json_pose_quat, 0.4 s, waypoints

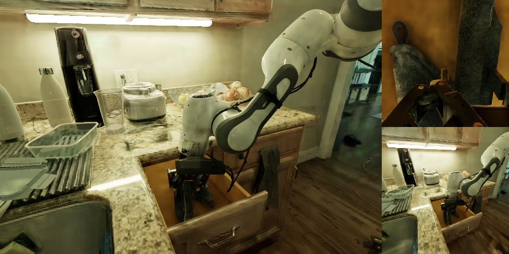R 550 436 -133, 9 14 -99, 37 91 16, 56. Camera 104 699 314, 78 -51 -36, -56 -83 -3
{"arm": {"position": [0.550, 0.436, -0.133], "rotation": [0.029, 0.191, 0.978, 0.077], "gripper": 0.056}}

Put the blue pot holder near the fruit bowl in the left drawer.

{"arm": {"position": [0.547, 0.435, -0.131], "rotation": [0.015, 0.183, 0.980, 0.073], "gripper": 0.066}}
